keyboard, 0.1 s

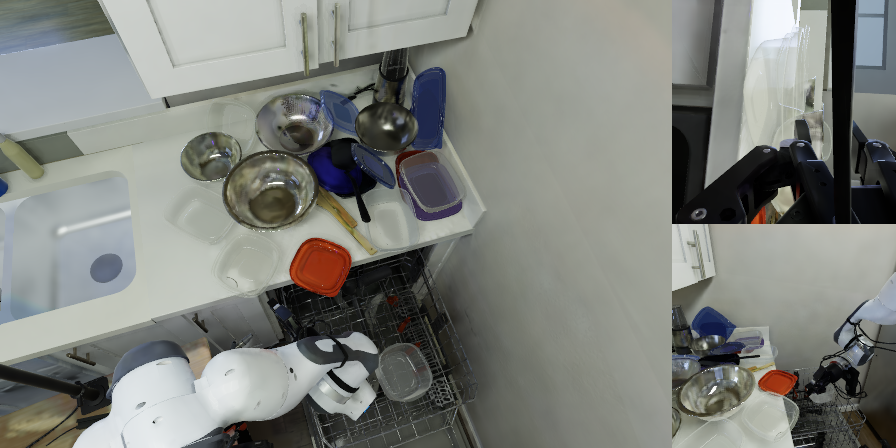R -148 1096 331, -67 15 73, -10 -99 11, 29. Camera 1187, 1 89 46, 100 -1 0

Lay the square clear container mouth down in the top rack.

> a4 f4 w4 i1 j1
